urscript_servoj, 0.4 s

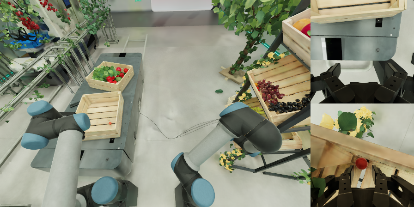R joints -237 -48 110 -165 -109 -156, 383 -737 -58, -16 -35 -92, 98 9 -20, 36. L joints -162 -117 117 -89 -91 17, 240 471 311, -2 -2 -100, 2 -100 2, 85. Camera -53 -35 978, 65 4 -76, 3 -100 -3
servoj([-4.1398, -0.8299, 1.9180, -2.8766, -1.9042, -2.7262]) # right
rq_move(147) # right
servoj([-2.8188, -2.0352, 2.0419, -1.5616, -1.5801, 0.3027]) # left
rq_move(1) # left

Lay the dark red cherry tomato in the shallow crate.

servoj([-4.1477, -0.7990, 1.9115, -2.9034, -1.9024, -2.7345]) # right
rq_move(158) # right
